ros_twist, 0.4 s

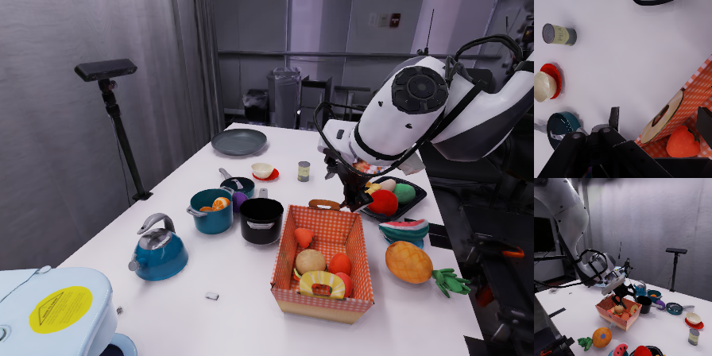R 539 -65 161, 26 -52 -82, -59 58 -56, 72. Camera 518 512 525, 27 -81 -51, -95 -32 0

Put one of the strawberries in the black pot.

twist: {linear: {x: 0.041, y: 0.099, z: 0.009}, angular: {x: 0.08, y: -0.20, z: 0.28}}
gripper: {position: 0.072}
